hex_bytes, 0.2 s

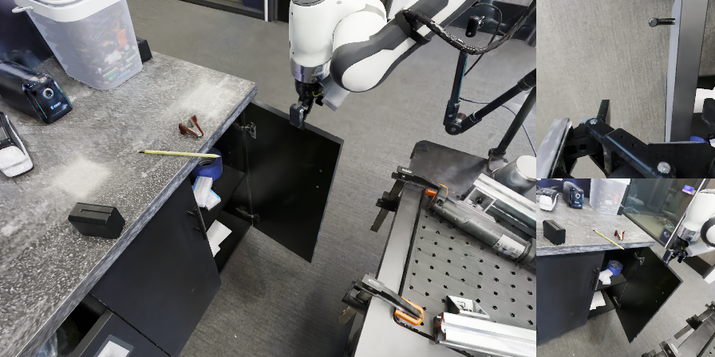R 111 563 653, 11 97 20, -58 23 -78, 84. Camera 535, 0 79 62, 100 0 0

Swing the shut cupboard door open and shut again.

8099207647647CA7C3021
